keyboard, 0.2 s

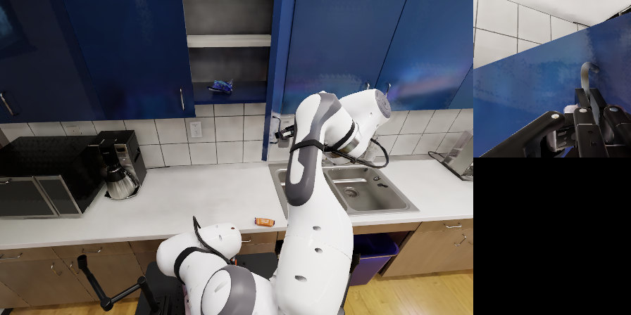R 151 374 681, -49 58 65, -80 0 -60, 7. Camera 1219, 0 57 82, 100 0 0

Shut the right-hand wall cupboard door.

> a9 w2 e1 x7
